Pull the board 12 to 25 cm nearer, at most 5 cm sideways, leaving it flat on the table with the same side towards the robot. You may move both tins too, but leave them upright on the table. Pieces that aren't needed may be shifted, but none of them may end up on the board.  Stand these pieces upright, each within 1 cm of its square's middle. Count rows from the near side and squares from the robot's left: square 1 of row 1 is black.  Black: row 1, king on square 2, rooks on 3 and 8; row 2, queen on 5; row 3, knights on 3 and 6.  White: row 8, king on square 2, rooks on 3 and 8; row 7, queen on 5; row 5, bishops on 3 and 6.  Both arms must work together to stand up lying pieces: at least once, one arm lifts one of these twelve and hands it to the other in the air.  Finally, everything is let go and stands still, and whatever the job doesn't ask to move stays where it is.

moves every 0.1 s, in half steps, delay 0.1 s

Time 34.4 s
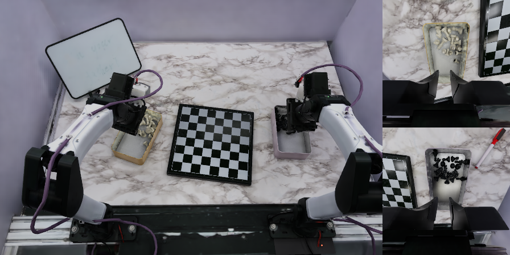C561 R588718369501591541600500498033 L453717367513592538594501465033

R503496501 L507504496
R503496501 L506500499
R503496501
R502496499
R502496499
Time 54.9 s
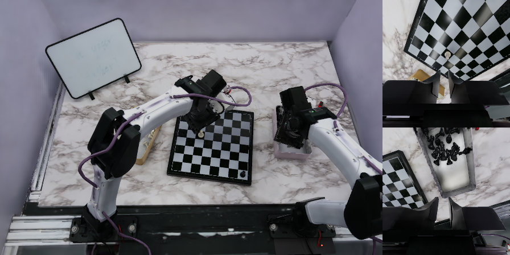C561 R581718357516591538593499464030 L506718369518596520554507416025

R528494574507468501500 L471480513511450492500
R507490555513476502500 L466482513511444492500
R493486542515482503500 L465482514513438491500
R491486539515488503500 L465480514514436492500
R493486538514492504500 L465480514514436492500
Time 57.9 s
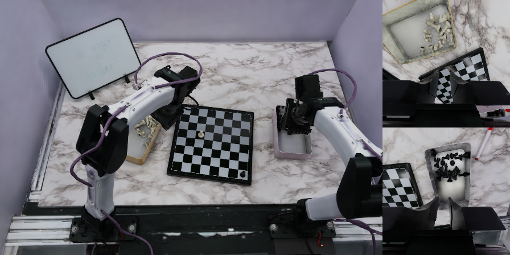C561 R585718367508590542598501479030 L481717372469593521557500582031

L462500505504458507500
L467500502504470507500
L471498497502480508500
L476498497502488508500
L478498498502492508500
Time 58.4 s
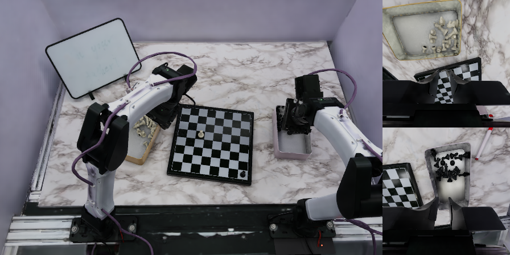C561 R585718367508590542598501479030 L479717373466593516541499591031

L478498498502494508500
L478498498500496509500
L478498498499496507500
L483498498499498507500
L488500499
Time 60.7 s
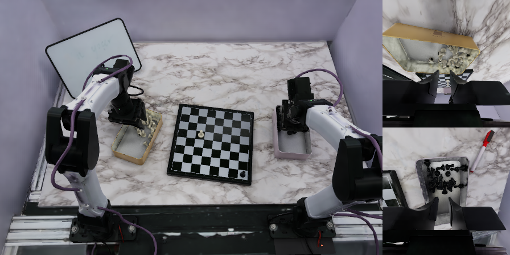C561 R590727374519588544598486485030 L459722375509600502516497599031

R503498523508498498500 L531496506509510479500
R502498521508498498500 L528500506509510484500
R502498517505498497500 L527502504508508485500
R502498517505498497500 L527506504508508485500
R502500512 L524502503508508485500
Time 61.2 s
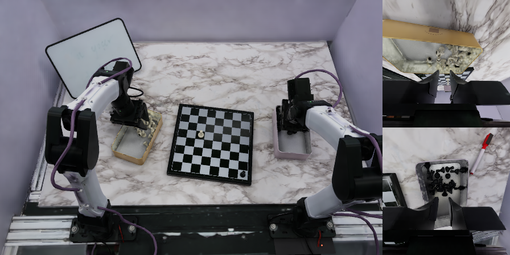C561 R590727375520586546598486485030 L461723375514599503517494598031

R501498511 L522500504507508487500
R499498507 L522494504507506487500
R500498504 L521492505507506487500
L521494505505506488500
L520494503505506488500
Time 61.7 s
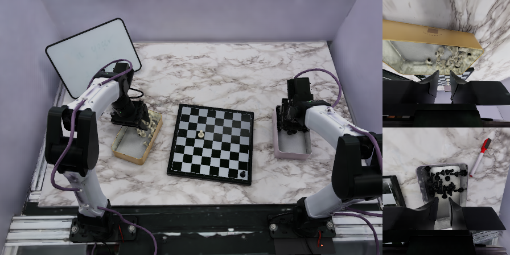C561 R591727376520585548598485485030 L462724375515599504518493598031

L517494502506506490500
L513494502505504493500
L508492502504502495500
L505490504
L501490502
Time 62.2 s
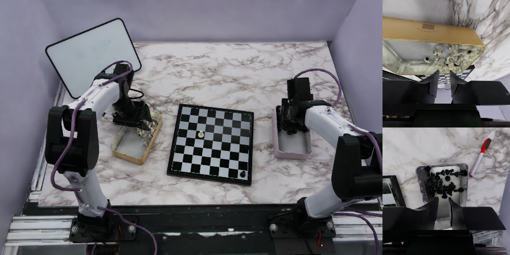C561 R591727376521585548598485485030 L464724375520598505519491598031

L500492500
L500496500
hold
hold
hold
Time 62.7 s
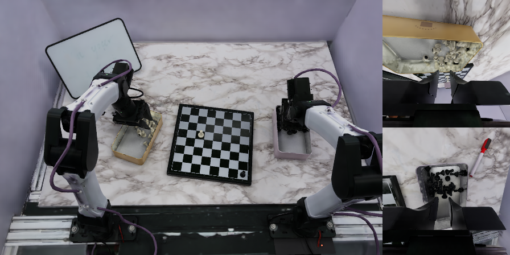C561 R591727377520585548598485485030 L464723376520598507519489597031

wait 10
R500508496496498502495 L502504499
R500514496494500501494 L504506498496502502500
R501524493491500500495 L508508498
R502530492488500499500 L510510497
R504530491489500501500 L508522498494502501500
R505526493491502500500 L505532497489502501500
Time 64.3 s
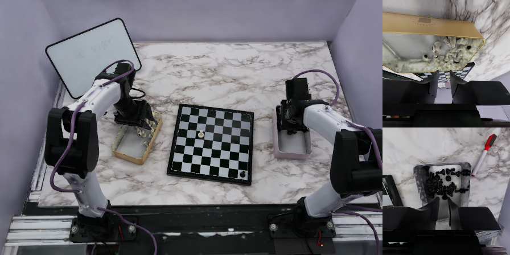C561 R591730376521587544598484486024 L466723375520598506521489597031

R504518495494502501500 L503534496488500502500
R504516495494500501500 L503534496488500502500
R504516495 L502526499492500502500
R504516495494500501500 L503522501494502501500
R503512496 L503522501494500501500
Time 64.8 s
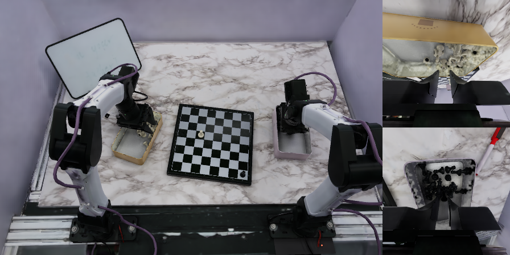C561 R592734375522589540597483486024 L466728374519598500522495597031

R501508497 L503524501492500502500
L504524503492500502500
L502520504494500501500
L503512505
L502506508
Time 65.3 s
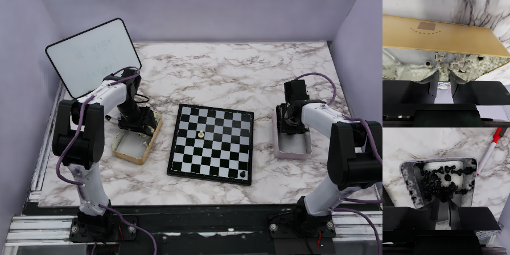C561 R592735375522590539597482486024 L466732373518598496523500597031

R497502499498500501476 L500502509
R497502499500500500476 L500502509
R497502499500500500483 L500502509
R497502499500500500483 L500502509
R497502499500500500483 L500500509
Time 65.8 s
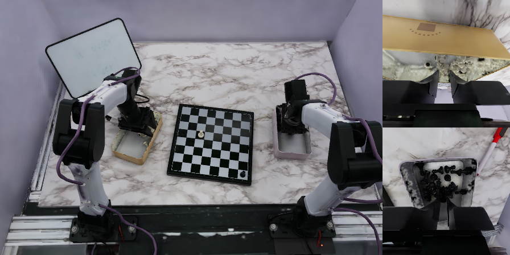C561 R592735375522590538597482486018 L466732373518598495523500597031

L501498506502500499468
L500498504500500500468
L499500503500500500481
L499500503500500500491
L499500498500500500491
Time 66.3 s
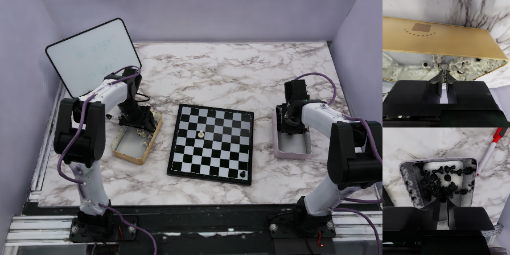C561 R592735375522590538597482486018 L467732374518598496523500597009

L498500496500500500491
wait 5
R502484499505500502490 L497482499504500500491
R500468500513500502490 L496464500511498499491
R500444500522500502490 L490434503520496496491
R498420501529500503490 L484406504528496494491
R499400503536500504490 L483388507536494495491
R499394503539500504490 L478388509536492495491
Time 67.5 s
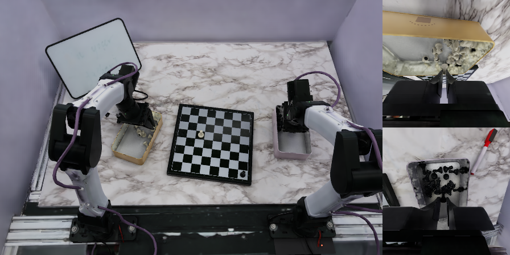C561 R592728375521586546598484485018 L466724375520598505522490597009

R499430494526500502490 L511430512520492496491
R499464489513500502490 L543470520505492497491
R499494489 L558498524495494498491
R501506488 L575504535493494499491
R499506489 L578506540493494499491
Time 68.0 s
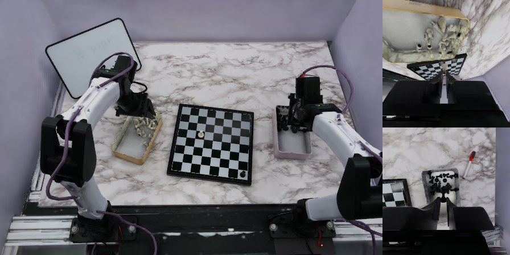C561 R592717377520579558598488483018 L470713378521596516518480596009

R499506489 L581508541493492499491
R499504489 L583510542491490500491
R499498494 L584512539488490499491
R498496496 L584510539488490499491
R500492500 L583510537488490499491
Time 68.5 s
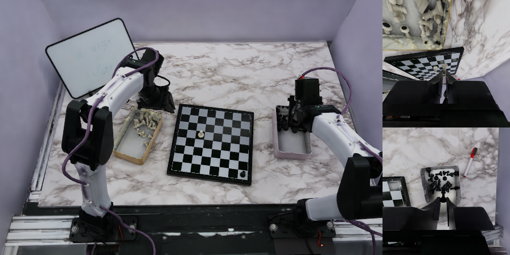C561 R592718375520580557598487483018 L486716386522597511516485598009

R500492500 L583512533487490500491
R500494500 L582512531487492500491
L557510517489492501491
L549510510489494501491
L540510506489494501491
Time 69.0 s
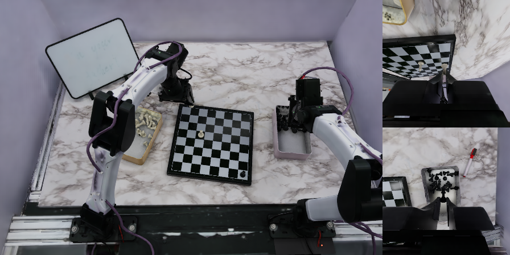C561 R592717375520579557598488483018 L502719393521597506513491599009

L546506514491494500491
L546512510492496502491
L537514501490498503491
L525508496492498502491
L517510493494498501491
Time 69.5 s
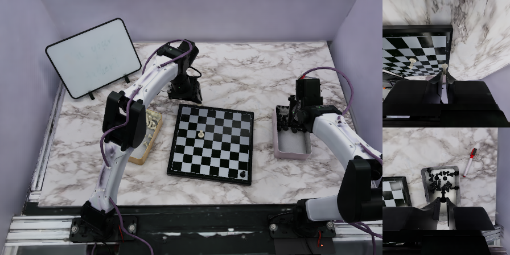C561 R592717375520579557598488483018 L509720397521598505511493599009

L510512490
L513516491497502499491
L517520489
L516526487
L516526487
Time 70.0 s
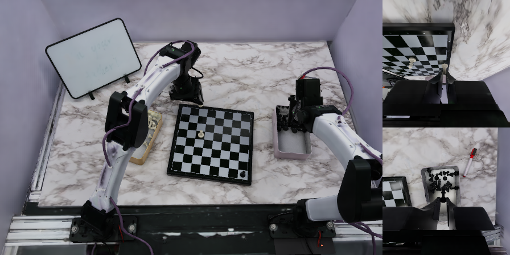C561 R592717375520579557598488483018 L509721396520598503510495599009

L514518492
L512512496
L510508497
L510508497
L509508495
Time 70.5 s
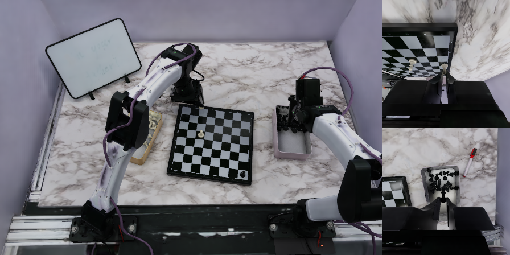C561 R592717375520579557598488483018 L510723396520598502511495599009

L509508495
L506506494
L504504498
L502504499
hold
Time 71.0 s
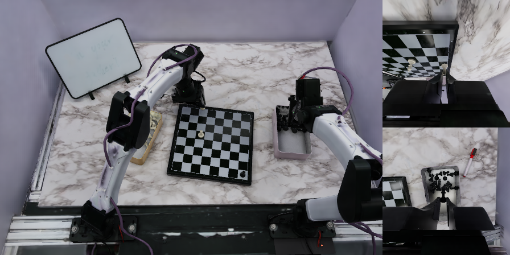C561 R592717375520579557598488483018 L511724395521598503511495599009

hold
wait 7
L501502497498502501491
L504508495
L507512496
L511510494498504501491
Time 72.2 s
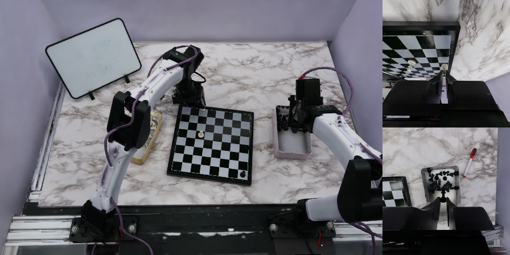C561 R592717375520579557598488483018 L511725395520598501511496599009

L512510493
L512512493498504501491
L510510497
L506510499498502501491
L504510500
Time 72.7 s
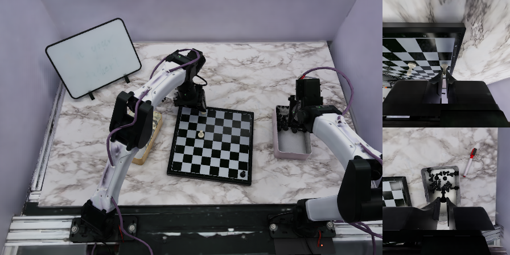C561 R592717375520579557598488483018 L512729394519598498512499599009

L504510500499502503491
L505506502
L504506500
L505506502
L505506502
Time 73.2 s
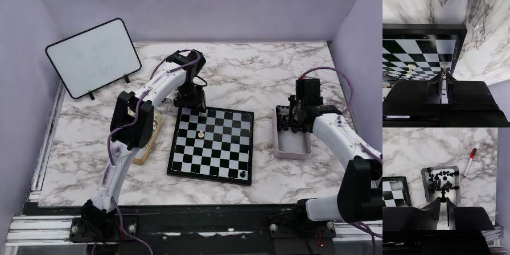C561 R592717375520579557598488483018 L512730393519598498512500599009

L505506502
L505506502
L505506502
L504506500
L503506501
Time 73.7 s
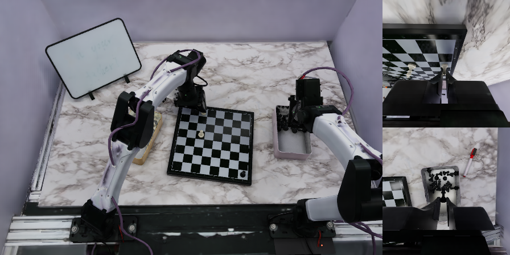C561 R592717375520579557598488483018 L513729394519598497512500599009

L500506500
L500506500
L502504499
L502506499
R488498499504496498490 L502504499500500500514
R476496497506494499490 L502504499500500500513
R448490491514486497490 L502504499500500500512
R424484486520482496490 L496494500
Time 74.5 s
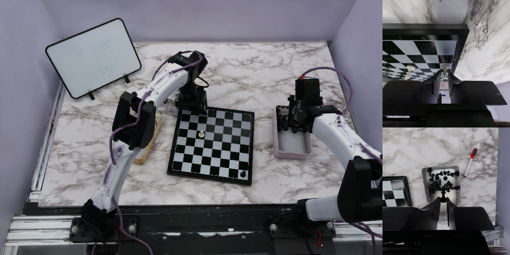C561 R589717375518579558598488485018 L514733393518598496514501599022

R424480486523482497490 L491480505
R427474491528484497490 L488464504504498498500
R429474495530486497490 L488450504507498496500
R425480490529484496490 L491438505509498495500
R417478490532484497490 L489418497513504491500
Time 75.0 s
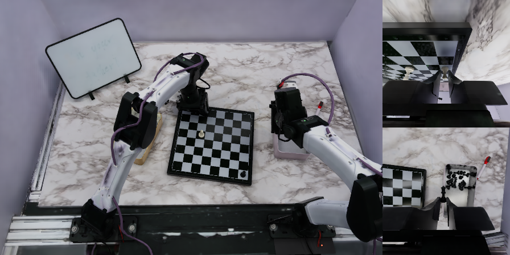C561 R574715371510572568599487499018 L514733393518598497514501599022

R419476493533484498490 L489398492517510489500
R424476493533486498490 L487392489520516487500
R424476493533486498490 L485398485522524486508
R422476494534486500490 L481416476518532488508
R424476493534486500490 L479434473516536487506
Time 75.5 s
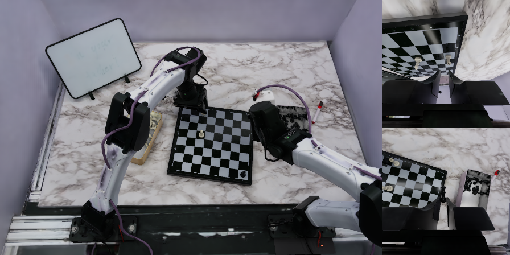C561 R557713368500562579598484513018 L513722390521598501521494598026

R422478494534486500490 L481438472515538485506
R420482495534486500490 L481438469517540484505
R422486494531486499490 L482432471517540484500
R421490492532486497490 L484428470518542483506
R421486492533484498490 L484428470519542481506
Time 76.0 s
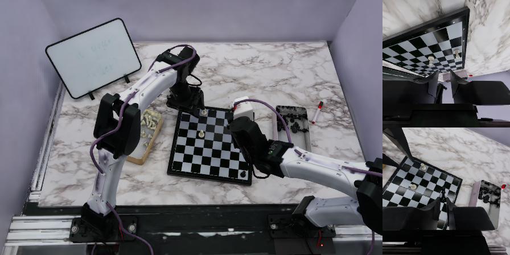C561 R538711365487548587595480525018 L508715383525597501542488590035

R421486492533484498490 L482434466516540483500
R421486492533484498490 L482434466516542483500
R418484491533482498490 L484434466517542482500
R420484490531482499490 L482438462517542484500
R418482487532482501490 L480438458515542485500
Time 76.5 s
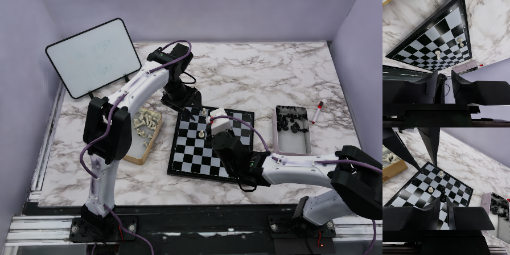C561 R523712362476536590590474534018 L505709377531595501559480579039

R414478487535480502490 L481436460517542484500
R416476488533480503490 L480440458512542484500
R443472494525488505490 L473438449512546484500
R467464502520496508490 L474434446514550484500
R482458505515500510490 L477444453512540484500
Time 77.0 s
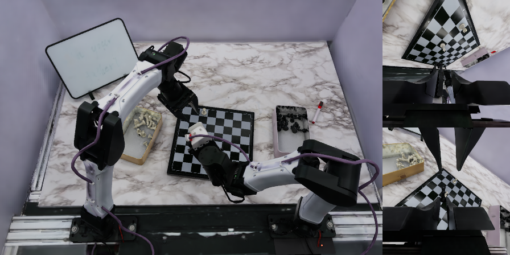C561 R509714360465525590584465542018 L501702371536593499575472559039

R488464502512500510490 L485454456510538485500
R489472501508500507490 L491470457510536485500
R488476499506500508490 L497488465507528487500
R490480498506500506490 L504496473506518490500
R493486499505500504490 L512494489508510489500
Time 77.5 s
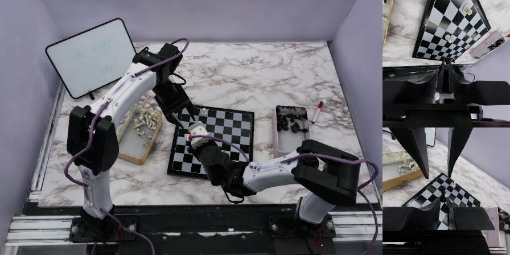C561 R508711360465521591585466541018 L499701365538592494583468546039

R496492500 L514492497510506488500
L517488498510506488500
L519488497510506488500
L521486498510506488500
L519488497508504489500
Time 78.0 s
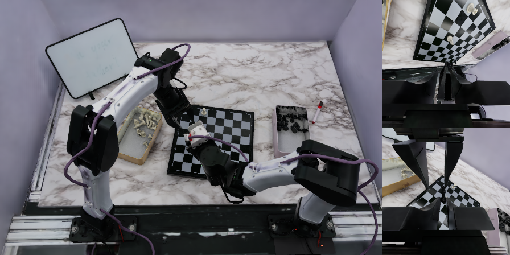C561 R507709360464518592585467540018 L499705364538592494584468544039

R502504499 L517482498508504489500
L514480497506504490500
L513478495506504490500
L512478496506502490500
L510478497504502491500
